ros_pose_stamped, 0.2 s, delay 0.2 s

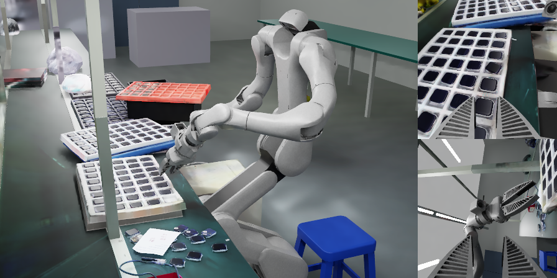R 385 -58 195, 32 91 27, 10 25 -96, 54. L 527 42 113, 22 -64 -73, -97 -22 -11, 38. Camera 950 1690 861, -32 -88 -34, -94 34 0
right_pose: {position: {x: 0.3847, y: -0.0584, z: 0.1951}, orientation: {x: -0.595, y: 0.102, z: -0.138, w: 0.785}}
right_gripper: {position: 0.0535}
left_pose: {position: {x: 0.5269, y: 0.0420, z: 0.1132}, orientation: {x: 0.714, y: -0.597, z: 0.315, w: 0.188}}
left_gripper: {position: 0.0376}

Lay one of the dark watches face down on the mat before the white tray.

right_pose: {position: {x: 0.3869, y: -0.0542, z: 0.1932}, orientation: {x: -0.553, y: 0.129, z: -0.087, w: 0.818}}
right_gripper: {position: 0.0543}
left_pose: {position: {x: 0.5392, y: 0.0305, z: 0.1107}, orientation: {x: 0.694, y: -0.636, z: 0.272, w: 0.200}}
left_gripper: {position: 0.0391}
